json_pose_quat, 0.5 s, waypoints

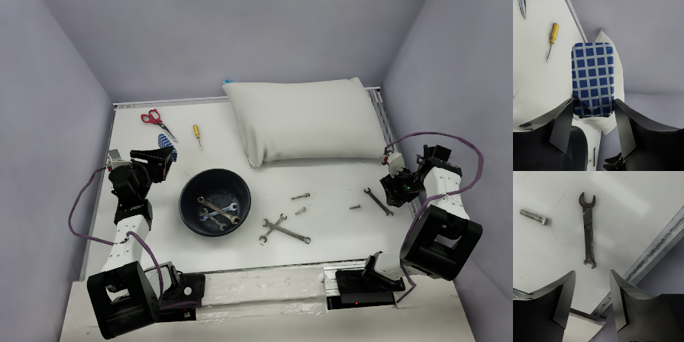R 248 -419 81, 30 19 -93, 55 -84 1, 45. L 368 312 193, 96 -13 -24, 20 -25 95, 52. Camera -111 41 969, 47 -1 -88, -3 -100 -1
{"right": {"position": [0.248, -0.419, 0.081], "rotation": [0.049, -0.942, -0.282, -0.177], "gripper": 0.045}, "left": {"position": [0.368, 0.312, 0.193], "rotation": [0.418, 0.645, 0.449, 0.456], "gripper": 0.052}}

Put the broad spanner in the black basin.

{"right": {"position": [0.244, -0.415, 0.075], "rotation": [0.060, -0.942, -0.277, -0.179], "gripper": 0.046}, "left": {"rotation": [0.418, 0.642, 0.453, 0.457], "gripper": 0.012}}
